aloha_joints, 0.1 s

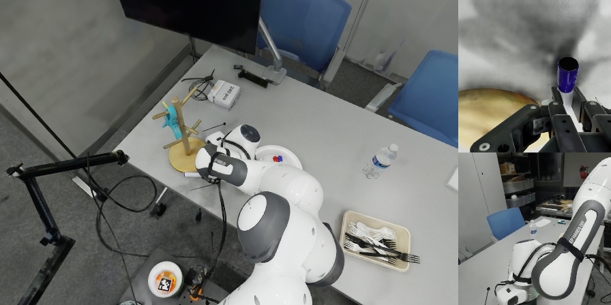R joints -24 55 46 -113 -19 148 -88, 511 304 16, -20 40 -89, -91 -42 1, 18. Camera 120 -36 1068, 43 26 -87, 51 -86 0
[-0.413, 0.961, 0.803, -1.972, -0.334, 2.575, -1.537, 0.20]

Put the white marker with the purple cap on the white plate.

[-0.424, 0.951, 0.811, -1.979, -0.330, 2.568, -1.539, 0.00]
